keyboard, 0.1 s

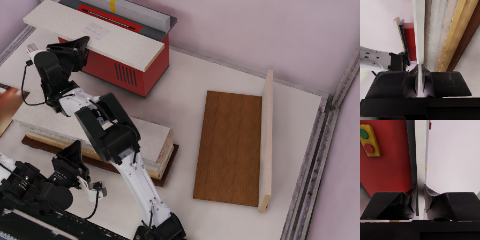R -287 834 873, 11 2 99, 1 -100 2, 15. L -274 923 563, 52 14 85, -5 99 -13, 4. Camera 1073, 0 82 58, 100 0 0

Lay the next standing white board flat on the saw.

R> z35
